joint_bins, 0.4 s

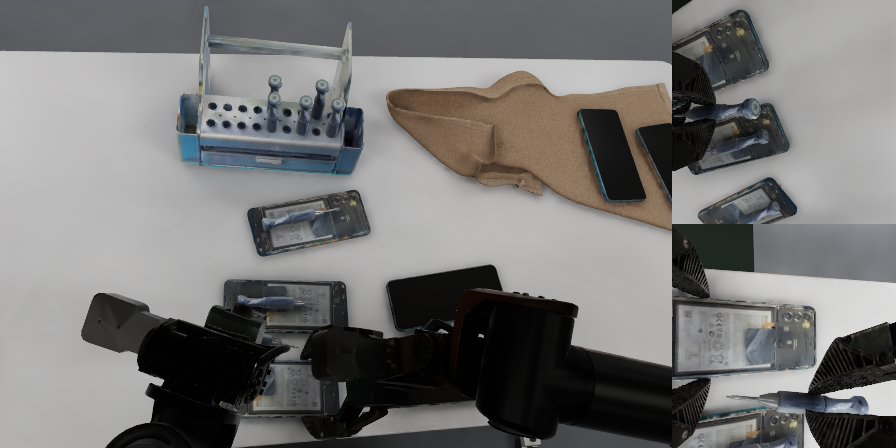R joints -41 -24 76 -112 -22 62 21, 293 107 4, 3 53 -84, 100 -3 1, 74. L joints 5 46 -25 -137 125 -26 78, 341 175 84, 30 -21 -93, 88 -31 35, 13. Camera 152 207 889, 38 -16 -91, -6 -99 15

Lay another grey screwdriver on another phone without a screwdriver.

128 128 128 128 128 128 128 150 140 125 133 128 150 111 122 0
